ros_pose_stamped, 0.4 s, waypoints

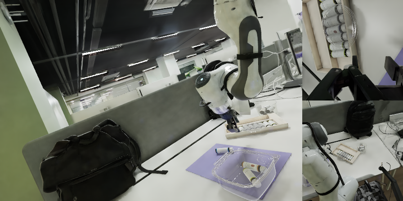R 535 -28 101, 19 -54 -82, -31 76 -57, 50. Camera 63 607 411, 88 -46 -6, -45 -81 -37
pose: {position: {x: 0.5347, y: -0.0284, z: 0.1005}, orientation: {x: -0.182, y: 0.936, z: -0.297, w: 0.046}}
gripper: {position: 0.0503}

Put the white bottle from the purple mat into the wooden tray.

pose: {position: {x: 0.5824, y: 0.0481, z: 0.0935}, orientation: {x: -0.222, y: 0.972, z: -0.077, w: 0.013}}
gripper: {position: 0.0498}
